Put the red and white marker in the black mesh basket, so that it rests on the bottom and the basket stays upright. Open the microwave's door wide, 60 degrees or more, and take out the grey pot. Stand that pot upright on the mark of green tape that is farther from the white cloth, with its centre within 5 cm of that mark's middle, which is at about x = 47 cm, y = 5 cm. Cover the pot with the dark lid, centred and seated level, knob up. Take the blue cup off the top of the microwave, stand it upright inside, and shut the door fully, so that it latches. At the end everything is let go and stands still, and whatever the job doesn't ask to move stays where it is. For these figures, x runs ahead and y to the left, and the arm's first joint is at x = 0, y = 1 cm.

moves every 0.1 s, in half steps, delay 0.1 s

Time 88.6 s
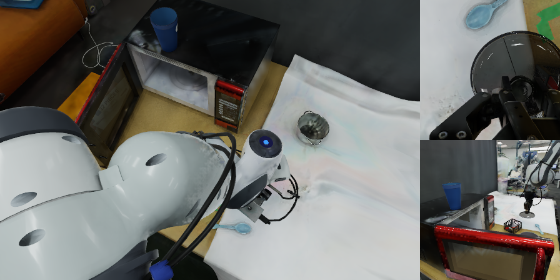C563 R521709312500600502423499564031e459560260

R428496514
R428494514
R418496517
R436496512
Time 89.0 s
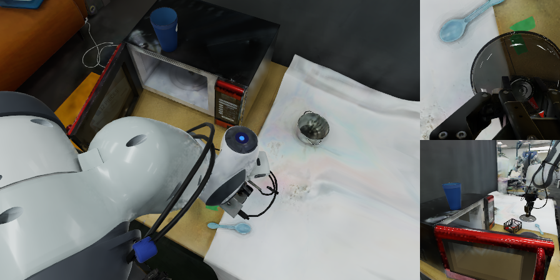C563 R509710315500600502423499564031e455557263

R434496514
R432494514
R422496516
R440494512
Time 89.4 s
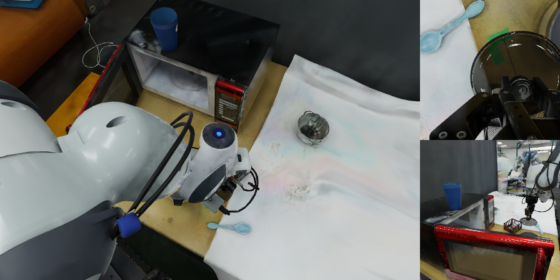C563 R497711318500600502423499564031e451555265

R438494512
R436494514
R430494516
R442494514
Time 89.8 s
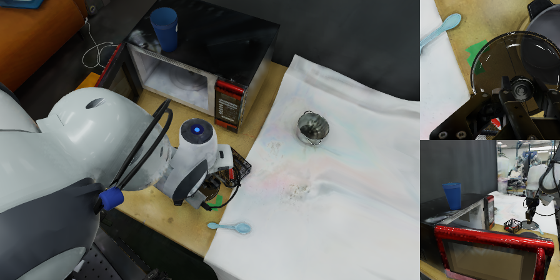C563 R486711320500600501423499564031e446553268

R448494512
R458492510
R464494510
R470494508
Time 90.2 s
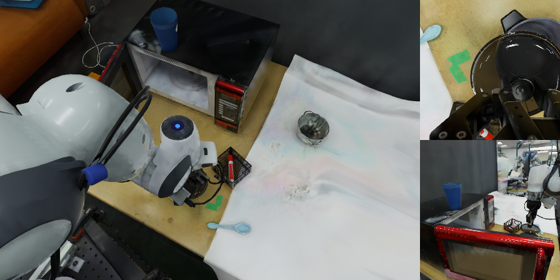C563 R477712322500600501423499564031e443552271

R476494508
R484492508
R488492508
R490492508
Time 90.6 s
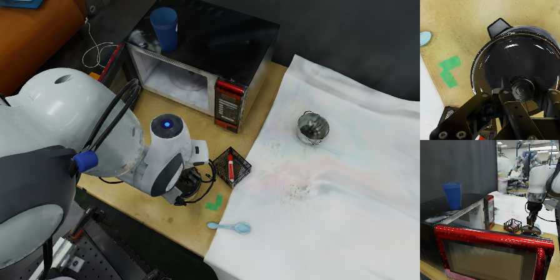C563 R473712323500600501423499564031e441551272

R490494508
R488494508
R494494506
R500494504
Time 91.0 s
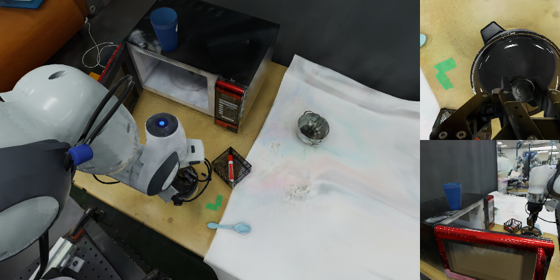C563 R470712323500600501423500564031e439551273

R506492504
R508492504
R508492504
R508492504
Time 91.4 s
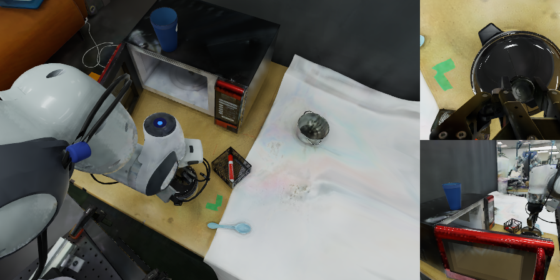C563 R470712324501600501423500564031e439551273

R506494502
R502496502
hold
hold
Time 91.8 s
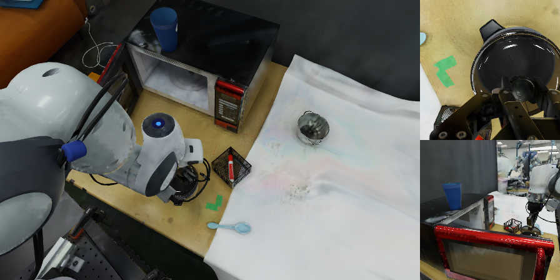C563 R470711324502600502424500565031e438550273

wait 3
R498518502
R496532502
R494542504
R494540504
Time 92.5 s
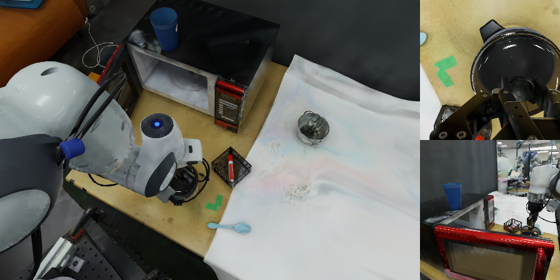C563 R470712324503600502424501565031e438551274

R498542506
R502540506
R506532508
R506534510
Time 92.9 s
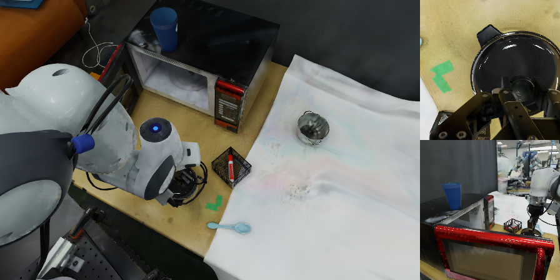C563 R469715323503600502424500565031e439553276

R506534512
R506534512
R506536512
R506538512
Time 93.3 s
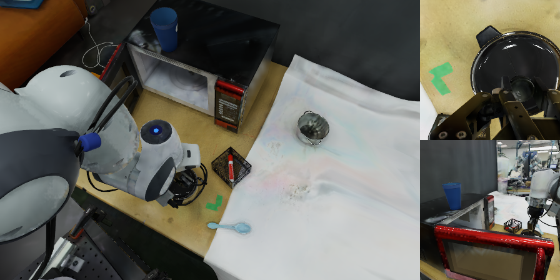C563 R469717323503600502424500565031e439554278

R508534510
R508530510
R508526510
R506522510
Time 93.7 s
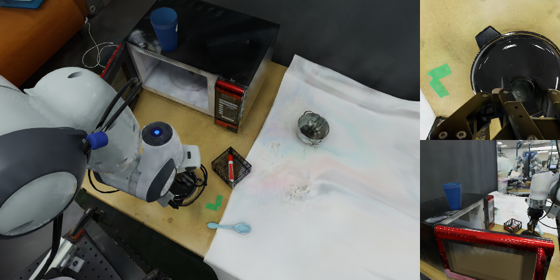C563 R469719323502600502424500565031e440556279

R506520510
R504518510
R504514506
R502508504
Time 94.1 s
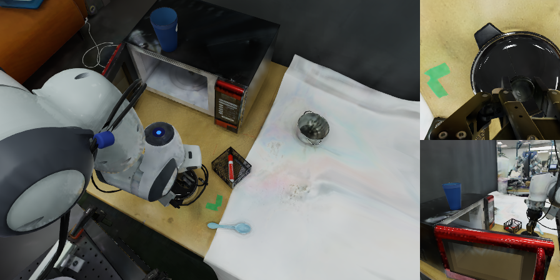C563 R469721324502600502424500565031e441557280

hold
hold
hold
hold
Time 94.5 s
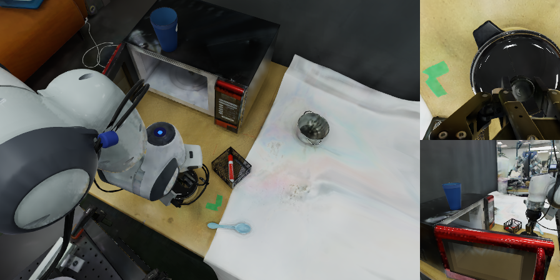C563 R470722325502600503424500565031e442558281

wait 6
R498500498498500502540
R500498500498500502540
R500498500498500502540
R500496500500500500540
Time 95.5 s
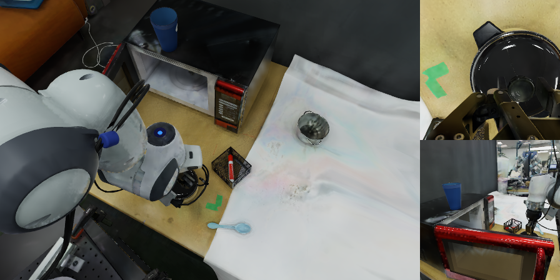C563 R470722324502600502424500565045e442558281

R502448504500498500540
R502400508502498500530
R498360530506492496521
R494334544512486492512
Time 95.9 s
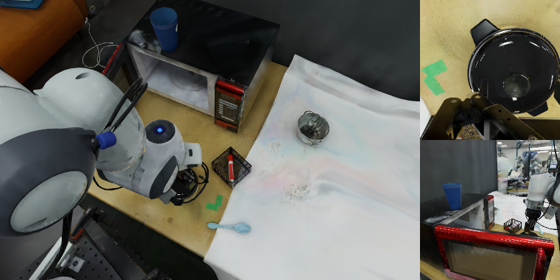C563 R469718327502600503423499564083e440556279

R486340566520478488500
R476356580524472484500
R473376592528468482500
R473388602530466482500
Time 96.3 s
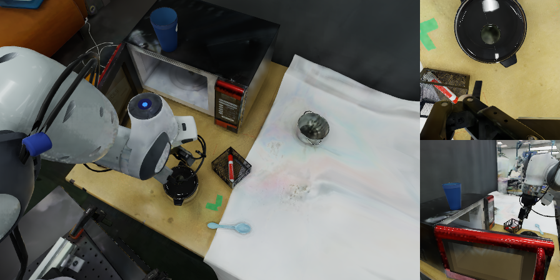C563 R468696342508598516417498555090e432545270

R475394608534466480500
R479396612534468480500
R483396616534470480500
R485394620534474480500
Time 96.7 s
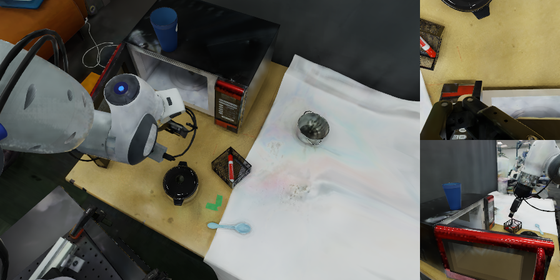C563 R464684357512594532410497543090e428542268

R485392624534478480500
R485392626536482480500
R485392628536488480500
R487394628536492482500
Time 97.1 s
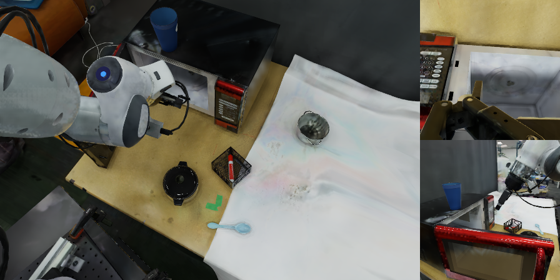C563 R460670376515586549406498533090e424542270

R487394630536496484500
R487394632536498486500
R489398634538498488500
R491402636538498486500
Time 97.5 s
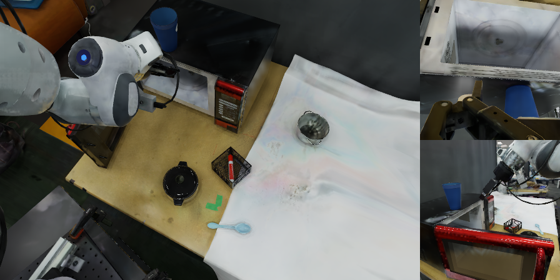C563 R456655395519574564405499530090e417542275

R503434598528500488500
R510464562516500490500
R516484530508500494500
R522490514506500494500
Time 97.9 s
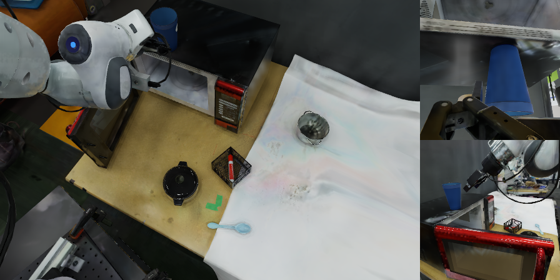C563 R453646408521566573404498529090e414545280

R522488508504500494500
R520488506504500494500
R514490506
R508494504
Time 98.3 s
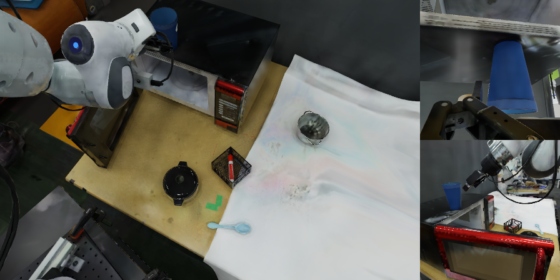C563 R455645409522564574404500529090e414545280

R502498502
hold
hold
hold
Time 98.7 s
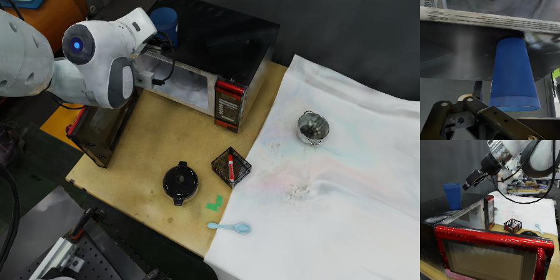C563 R456645409523563574404500529090e414546281

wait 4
R504510528504500500500
R512520554506500500500
R516524562508500498500
R520528568508500498500
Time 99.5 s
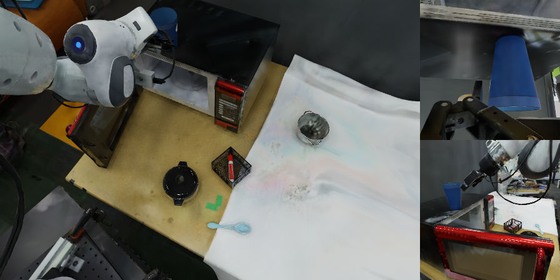C563 R456645412523562575404500529090e415547283

R520524566506500498500
R518520562
R514512554
R514508546
